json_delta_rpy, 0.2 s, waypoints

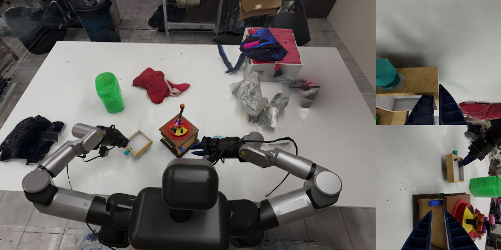R 317 -32 162, 18 79 -58, 45 46 77, 18. L 416 322 55, 39 -32 -87, 63 78 0, 6. Camera -130 -32 1051, 55 3 -83, 5 -100 0

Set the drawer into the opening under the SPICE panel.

{"right": {"position": {"x": -3.0, "y": -2.1, "z": -4.2}, "rotation": {"roll": 0.0, "pitch": 1.0, "yaw": -0.4}, "grip": 0.17}, "left": {"position": {"x": -6.8, "y": -11.9, "z": 0.1}, "rotation": {"roll": 0.0, "pitch": 0.0, "yaw": -0.5}, "grip": 0.00}}
